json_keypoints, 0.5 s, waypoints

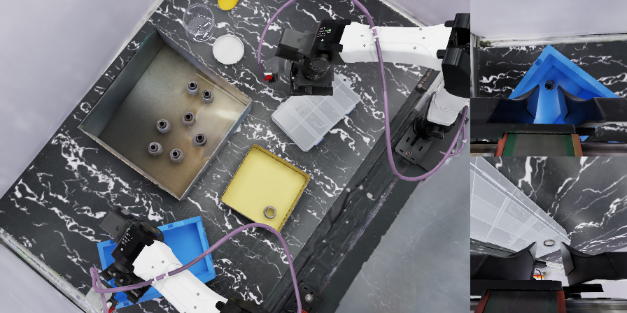R 291 -228 57, -1 -1 -100, 59 -81 0, 56. L 362 423 92, -7 74 -67, 100 0 -10, 43. Camera 274 166 1027, 8 -11 -99, -80 -59 0
{"right": {"points": [291.7, -226.8, 177.0, 268.0, -197.0, 57.0, 313.1, -258.3, 57.0]}, "left": {"points": [369.6, 333.7, 172.2, 393.1, 422.9, 89.1, 330.0, 422.7, 95.3]}}

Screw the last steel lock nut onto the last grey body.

{"right": {"points": [290.9, -227.0, 175.0, 270.7, -203.9, 55.0, 307.3, -252.8, 55.0]}, "left": {"points": [369.8, 331.7, 166.9, 396.8, 420.2, 84.2, 334.2, 421.8, 89.4]}}
